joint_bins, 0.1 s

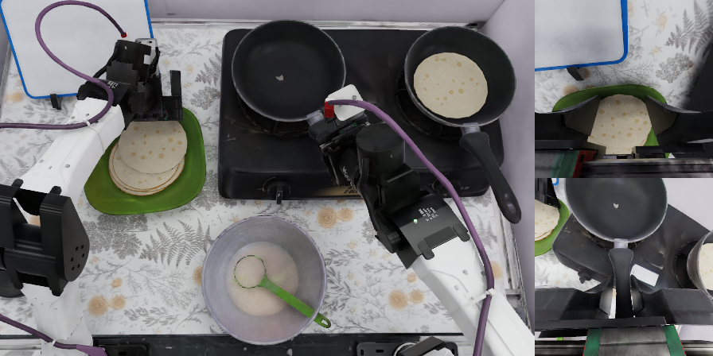R joints 25 83 67 -21 4 -6, 379 -146 201, 75 27 -60, 43 -89 14, 30. L joints -11 132 106 -36 -5 -11, 518 216 36, 47 -1 -88, 2 -100 2, 92. Camera 145 -3 852, 26 -3 -96, -1 -100 3

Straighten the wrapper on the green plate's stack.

128 128 128 128 128 128 0 128 125 123 132 128 128 255
